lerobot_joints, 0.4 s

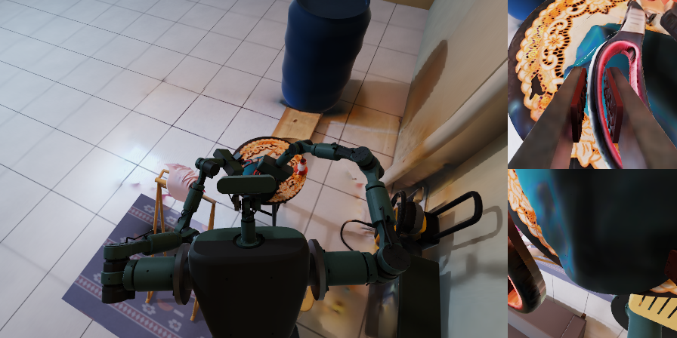R joints 37 84 140 55 -44 38 44, 482 -75 85, -1 41 -91, -30 -87 -39, 86. L joints -157 -117 114 -87 -7 75 27, 568 36 111, 42 -60 -68, -83 -57 0, 10. Camera -110 -21 1241, 49 0 -87, -3 -100 -2
{"right_j1.pos": 37.4, "right_j2.pos": 84.3, "right_j3.pos": 140.2, "right_j4.pos": 54.8, "right_j5.pos": -44.1, "right_j6.pos": 38.4, "right_j7.pos": 43.8, "right_grip.pos": 100, "left_j1.pos": -157.4, "left_j2.pos": -117.0, "left_j3.pos": 114.1, "left_j4.pos": -86.5, "left_j5.pos": -6.6, "left_j6.pos": 74.9, "left_j7.pos": 27.1, "left_grip.pos": 12}

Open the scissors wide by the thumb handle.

{"right_j1.pos": 37.2, "right_j2.pos": 82.8, "right_j3.pos": 141.1, "right_j4.pos": 55.6, "right_j5.pos": -45.5, "right_j6.pos": 38.5, "right_j7.pos": 39.6, "right_grip.pos": 100, "left_j1.pos": -157.4, "left_j2.pos": -117.0, "left_j3.pos": 114.1, "left_j4.pos": -86.5, "left_j5.pos": -6.5, "left_j6.pos": 74.9, "left_j7.pos": 27.1, "left_grip.pos": 0}
